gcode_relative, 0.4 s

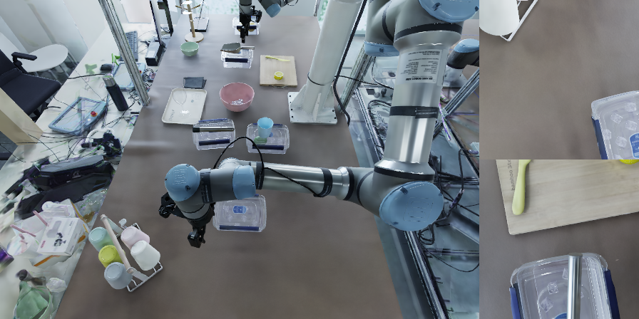R 403 -453 174, 0 -1 -100, 22 98 -1, 88. L 486 843 251, -6 -3 -100, -23 -97 5, 88. Camera 368 1123 1015, 3 -59 -81, -100 -4 0

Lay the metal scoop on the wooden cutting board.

T1 G91 G1 X0.3 Y-1.3 Z0.0 A-0.2 B0.0 C-0.5 S87.6
